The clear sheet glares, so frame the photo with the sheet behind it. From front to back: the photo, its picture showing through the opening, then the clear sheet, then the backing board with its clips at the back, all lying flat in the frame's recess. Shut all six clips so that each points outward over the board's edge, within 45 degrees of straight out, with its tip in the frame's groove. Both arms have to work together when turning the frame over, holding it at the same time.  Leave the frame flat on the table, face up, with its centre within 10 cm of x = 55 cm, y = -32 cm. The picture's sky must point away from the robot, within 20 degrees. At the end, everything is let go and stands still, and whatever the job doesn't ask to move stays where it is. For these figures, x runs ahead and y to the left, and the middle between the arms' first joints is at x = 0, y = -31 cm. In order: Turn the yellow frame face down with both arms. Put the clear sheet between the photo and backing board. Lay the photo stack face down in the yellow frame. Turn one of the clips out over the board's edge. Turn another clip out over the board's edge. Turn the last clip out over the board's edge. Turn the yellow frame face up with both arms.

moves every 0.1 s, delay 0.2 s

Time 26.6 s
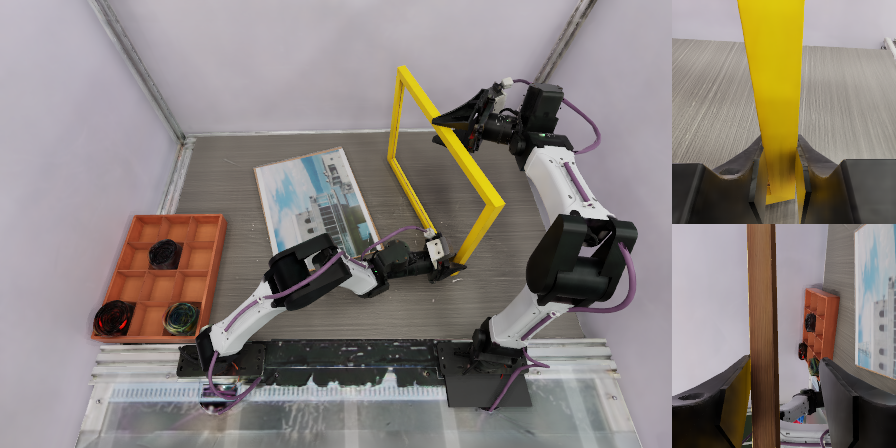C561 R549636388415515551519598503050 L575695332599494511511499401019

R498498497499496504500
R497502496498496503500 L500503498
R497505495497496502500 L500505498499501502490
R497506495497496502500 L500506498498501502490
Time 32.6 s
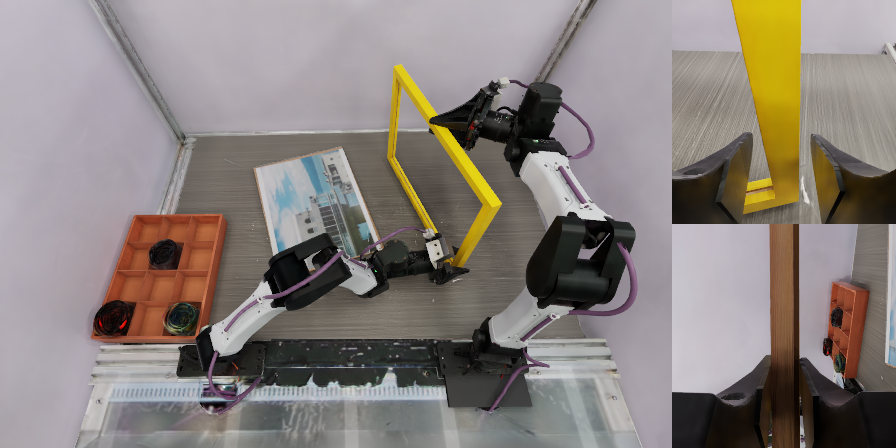C561 R547631386413508548510599501019 L574695331599493511511502401047

R521496492507502486490 L463472500499498496500
R525501484508504482490 L464471505496496497500
R524507475508504479490 L463478508492493500500
R519506474508503481490 L466488507491493503500
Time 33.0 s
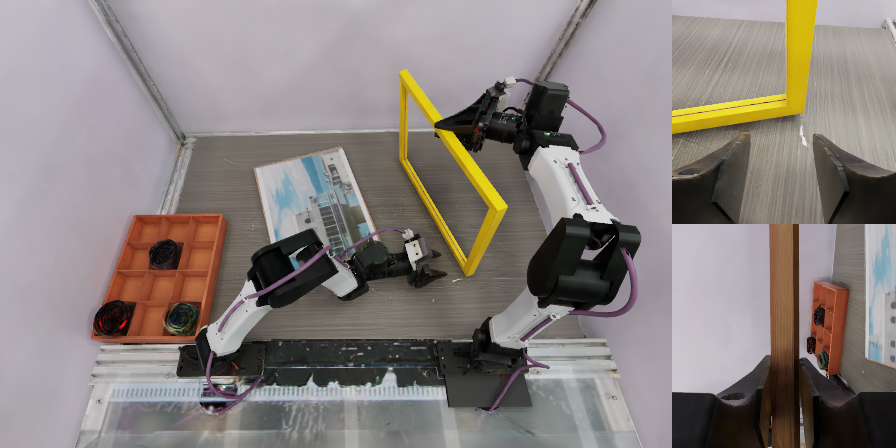C561 R551633385415516549520598502019 L561695332599498514514499401049

R521511471507504480490 L464491513488491505496
R521518470508503478490 L462496515486489508500
R519519474507503481490 L464503514486490509500
R518527473506502480490 L462505515485488510500
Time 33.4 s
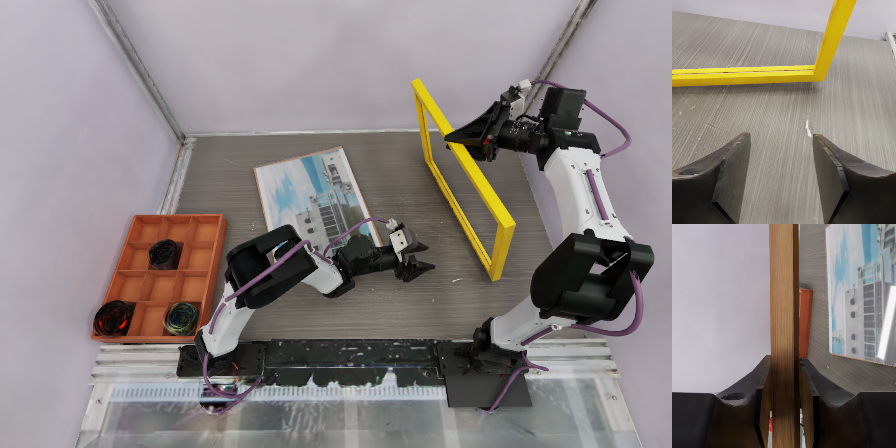C561 R556636378420528554536593506019 L551689334598500519519492402047

R517534473505502479490 L462507515484488510500
R516536476505502480490 L462511512483489511500
R514539478505502479490 L459510514483488511494
R512541481506502478490 L457510514482487511494
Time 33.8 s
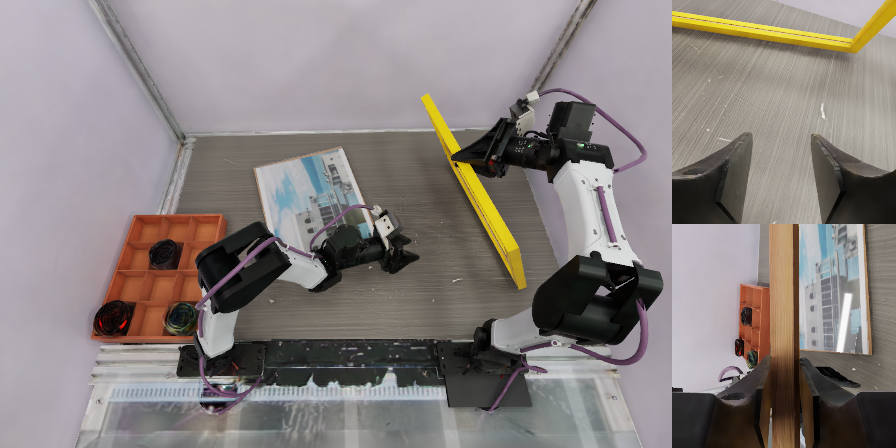C561 R560643370428539557553585509019 L541687339595509528529482406046

R510539486505502479490 L460513511483488511500
R507543489505502478490 L459514510482488512500
R504545493505502478490 L458515510482488512500
R501544495505501479490 L459516508482489512500
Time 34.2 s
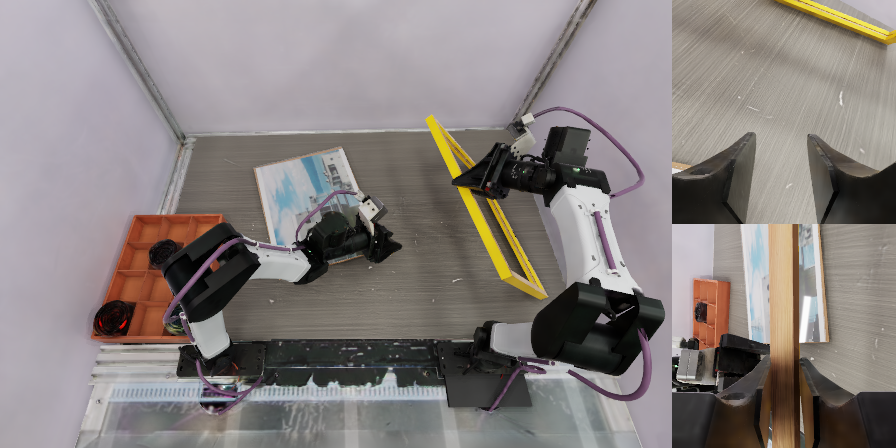C561 R563654362437548561567573511019 L531685345591520537541473413041

R500544497505502479490 L458515509482489512495
R500545499505503478490 L458515508482489512495
R500546500505503478490 L460514507483490512500
R500547502505502478490 L461509509483489511500
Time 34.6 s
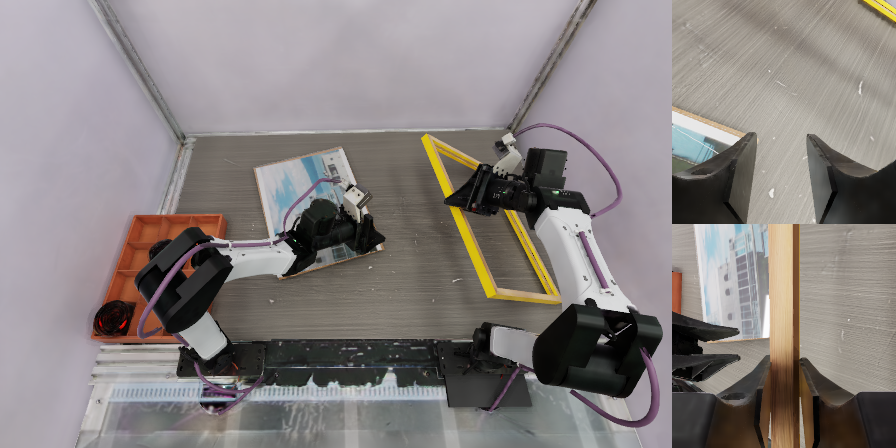C561 R561667358446557562579560514019 L520686349584533543553465422038

R501547504505503478490 L463504510484489510500
R502547506505503479490 L464502510484489510500
R501547506505503479490 L463505509484490510494
R501547506505504479490 L462509508484490510494
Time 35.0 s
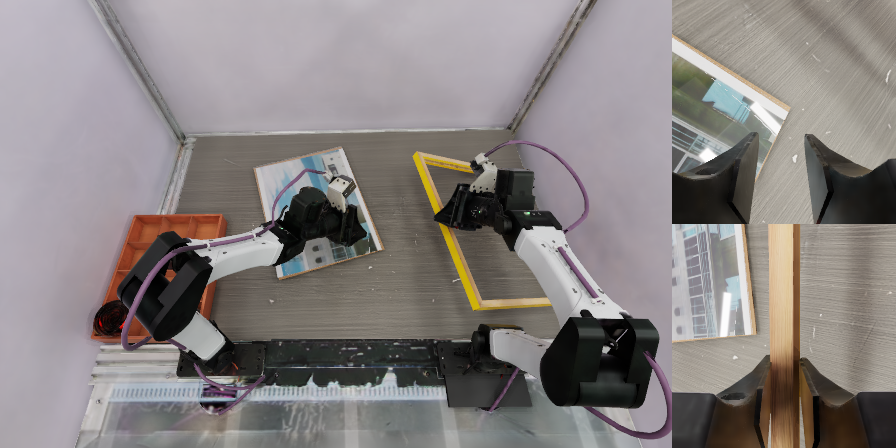C561 R558681356457564564589543516019 L509687354575547546564460434036

R501548507506504479490 L462511507484490510495
R501549509506504479490 L460514506482490510500
R502549510506504479490 L460515507482489510500
R503540510505504482490 L465515505483491509500
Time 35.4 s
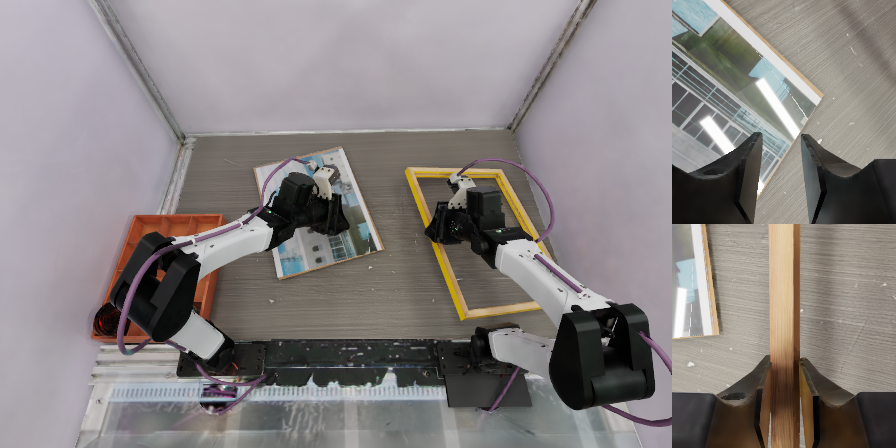C561 R555695355469569566595525518019 L498688359566559547575459448031

R503533509505503485490 L464521504482491510495
R504527508505503487490 L462527504479490511495
R504521507504503490490 L466527502481491510500
R504515507504503492490 L463527503480490511500
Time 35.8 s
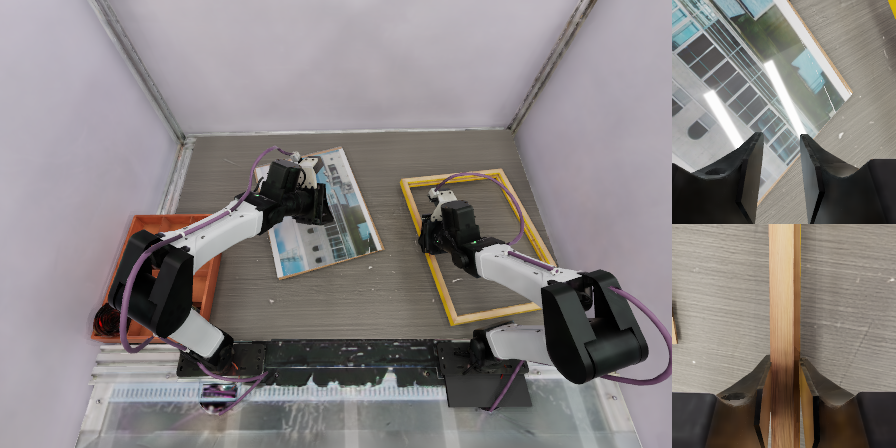C561 R553707355480571567598510519019 L488689364556569546582459461028

R504510507504502493490 L461527502480490511500
R504507506503502494490 L466523502482491510500
R504504507503502495490 L462525503481490511494
R505502507503502496490 L459526502480489512494
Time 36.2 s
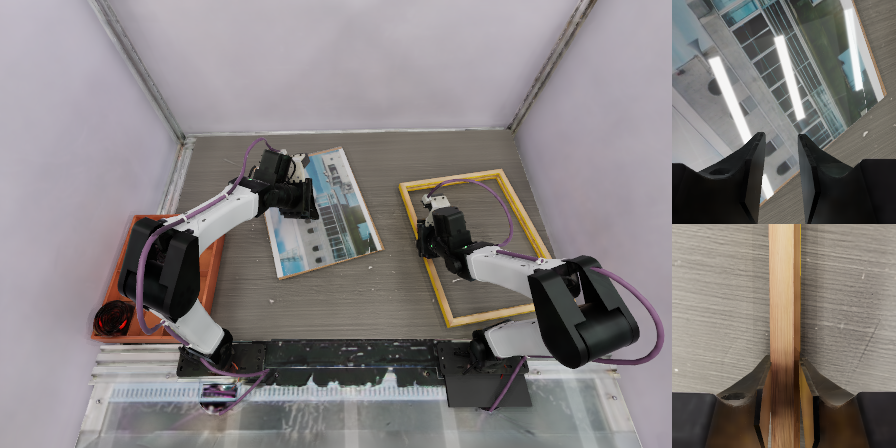C561 R553712355484571568598504518019 L478693368546579540589460476027

R505502507503502496490 L465523501482491511500
R505502507503502496490 L461524501481490511500
R505502507503502496490 L459525499479490512500
R504502505502502497490 L465522499481491510500
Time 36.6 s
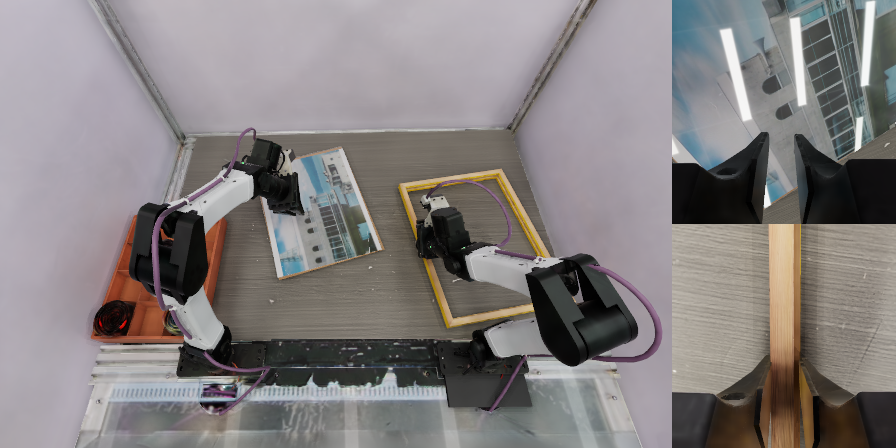C561 R553712355485571568598504518019 L468697373536587534593465491021

R504501504502501497490 L461523499480490511494
R503500502 L460524495479490511494
R502500501 L464521495480491510500
L466521494481492510500
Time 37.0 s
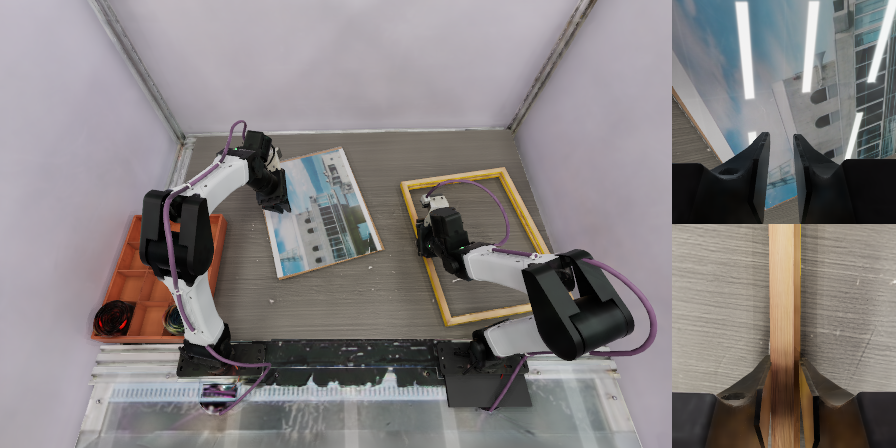C561 R554712357487570570599502516019 L458701377526593526596472505018

R501501498 L470519490482493509500
R501501498 L474517490483494508500
R501501498 L477515489484494507500
R501501498 L479514489485495506500
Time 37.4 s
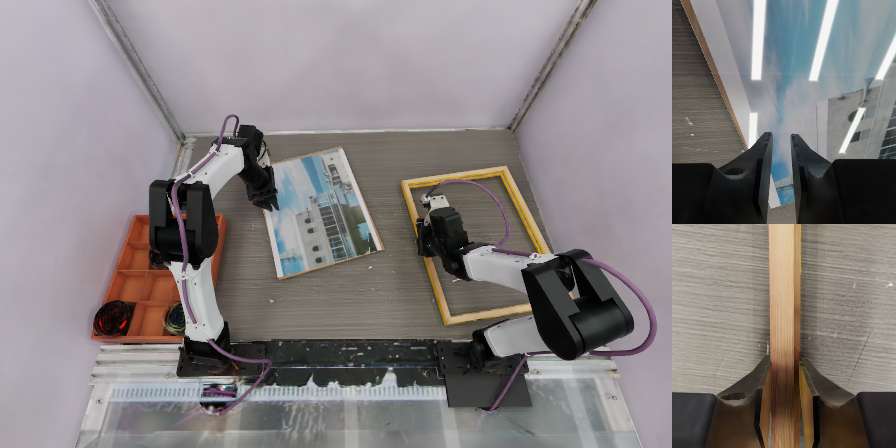C561 R554712357488569571599501516019 L449704381518597517597480515016

L484513487487496505500
L487512486488496505500
L488512486488497505500
L488511488489497505500
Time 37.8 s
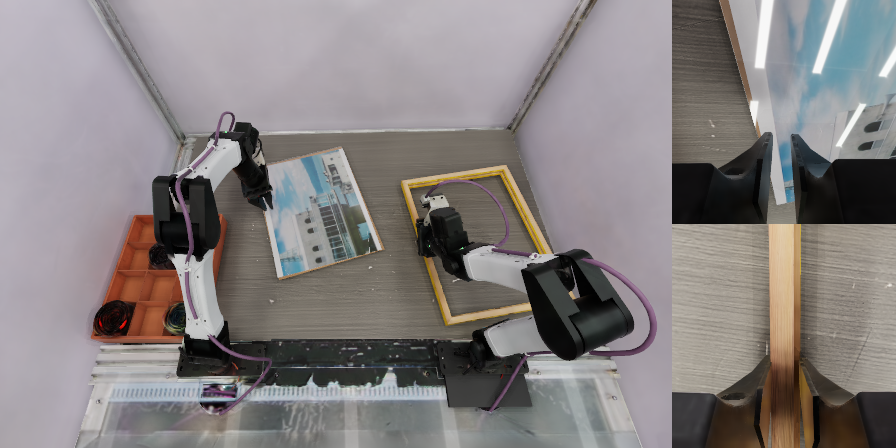C561 R554712357488569571599500517019 L445706382514598511597484520016

L486512490489496505500
L486512488489496504500
L489511487489497504500
L492510486490498503500
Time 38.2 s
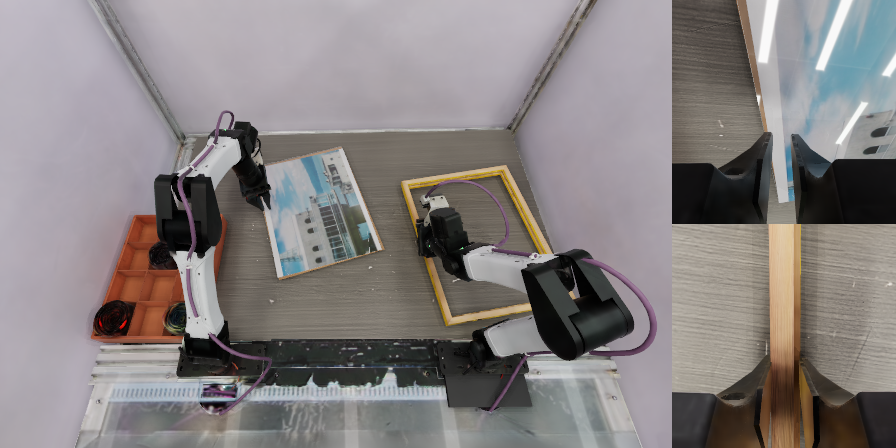C561 R554712357488570571599500517019 L443706383511599508596487523016

L495509486491499503500
L496508486492499502500
L496509487492499502500
L496509487492499502500
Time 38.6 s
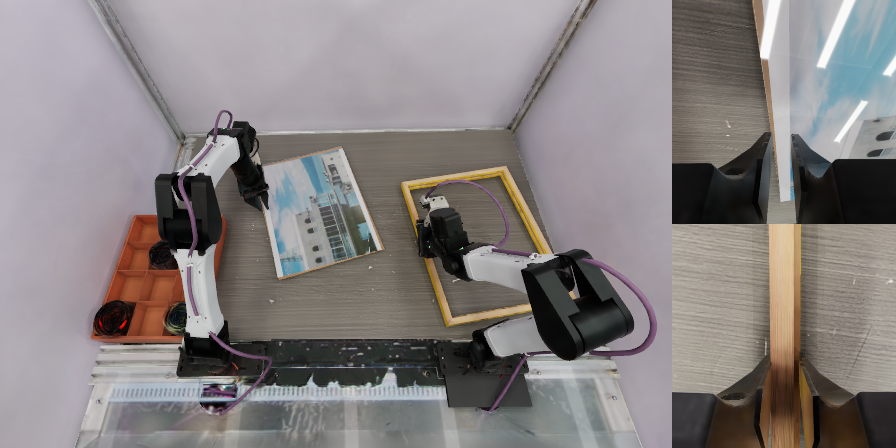C561 R554713356488570570599500517019 L441707383510599506596488525016

L496508488493499502500
L497505491495499501500
L498501495
L499500498
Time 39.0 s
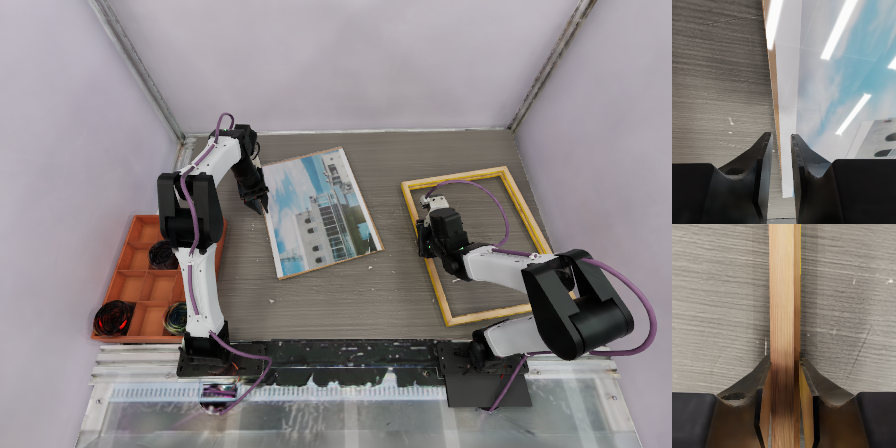C561 R554713356488570570599500517019 L441709381509600501596491526016

hold
hold
hold
R499500501
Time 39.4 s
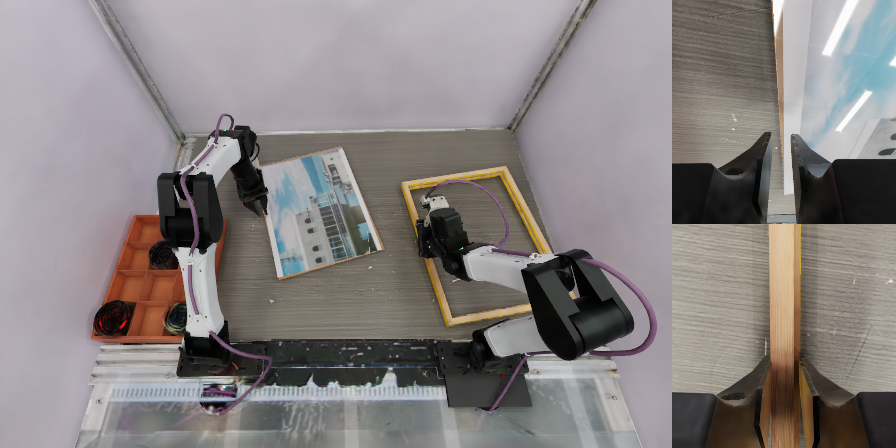C561 R554713356488570570599500517019 L440709380509600499596492527016

R500502501
R500503501
R500505501
R499504502500500501514
R499504502500500501506
R499504502500500501520
R498505500499500501511
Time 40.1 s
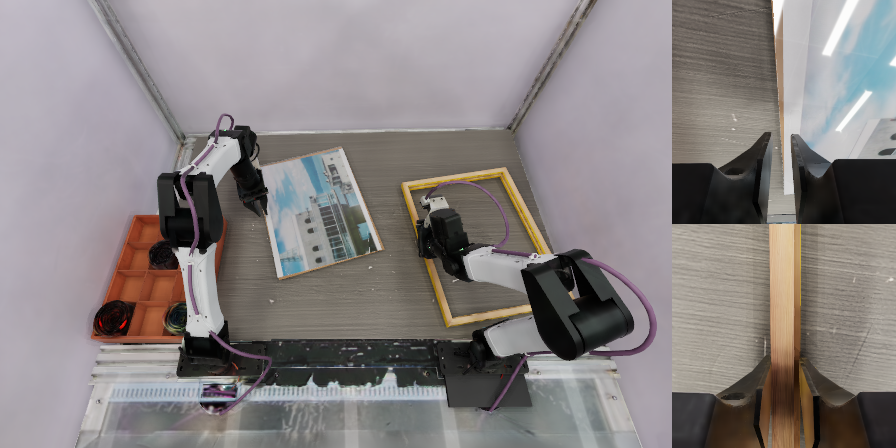C561 R554713356488570571599499517024 L440709380509600499596492527016

R498506498498500501510
R498507497
R498507497497500502500
R499506497
